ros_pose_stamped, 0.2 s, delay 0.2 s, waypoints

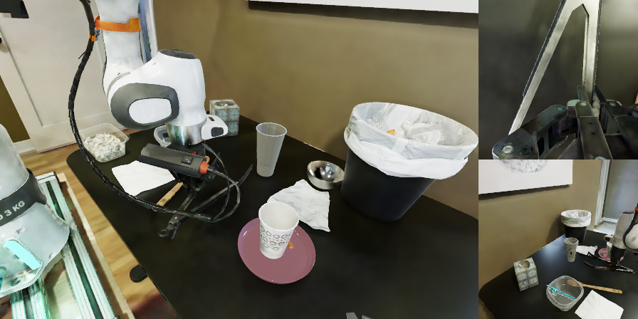R 342 -23 75, 4 1 -100, -48 87 -1, 11. Camera 90 -447 501, 58 60 -55, 74 -67 6
pose: {position: {x: 0.3420, y: -0.0226, z: 0.0746}, orientation: {x: -0.250, y: 0.968, z: 0.000, w: 0.023}}
gripper: {position: 0.0105}

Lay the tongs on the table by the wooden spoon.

pose: {position: {x: 0.3534, y: -0.0227, z: 0.0234}, orientation: {x: -0.251, y: 0.968, z: 0.007, w: 0.025}}
gripper: {position: 0.0004}
